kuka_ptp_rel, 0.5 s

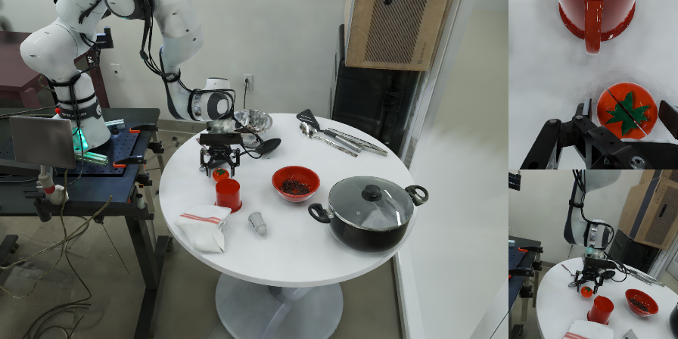R joints -18 43 11 -128 -79 152 -22, 451 -56 21, 0 -34 -94, -100 1 0, 71. Camera 562 -1166 924, 1 79 -62, 100 -1 0

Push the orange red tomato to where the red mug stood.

PTP_REL {A1 0.08, A2 -0.32, A3 0.14, A4 -0.10, A5 0.16, A6 -0.21, A7 -0.26}
GRIP(17.2)
